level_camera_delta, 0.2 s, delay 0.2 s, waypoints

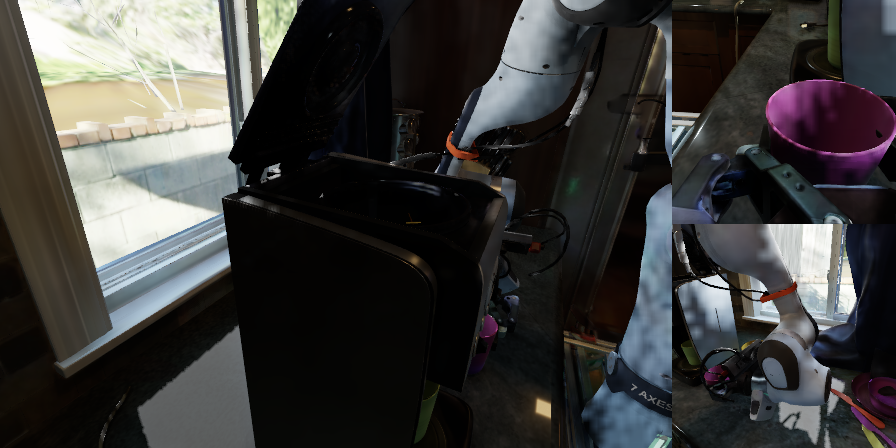R 210 389 451, -37 26 -89, -92 0 39, 72. Camera 446, 0 39 92, 100 0 0

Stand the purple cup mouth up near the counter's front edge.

R501500500502500500517
